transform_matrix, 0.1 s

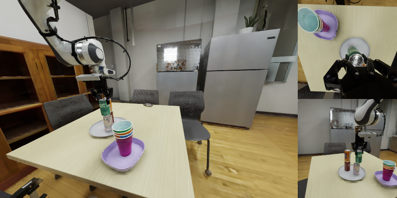R 588 116 213, -2 -2 -100, -3 100 -2, 59. Camera 101 -292 388, 94 22 -27, 22 -97 -3
matrix: -0.999 -0.028 -0.016 0.588 -0.027 0.999 -0.023 0.116 0.016 -0.023 -1.000 0.213; gripper: 0.059

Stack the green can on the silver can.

matrix: -0.999 -0.046 -0.005 0.603 -0.046 0.999 0.000 0.121 0.005 0.000 -1.000 0.205; gripper: 0.018
